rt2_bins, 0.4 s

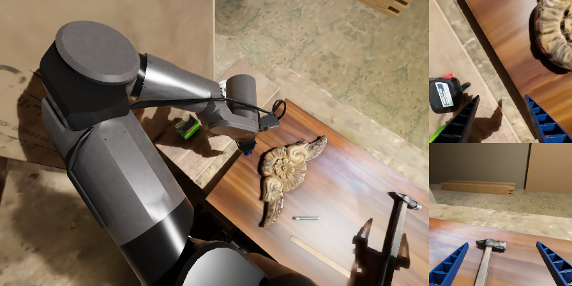R 432 -322 168, 92 24 -30, 25 -97 0, 101. L 300 311 97, 15 -8 -98, -49 -87 -1, 70. Camera 86 258 726, 23 18 -96, 64 -77 0

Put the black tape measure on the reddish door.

0 128 128 128 128 128 128 0 133 165 127 125 121 137 62
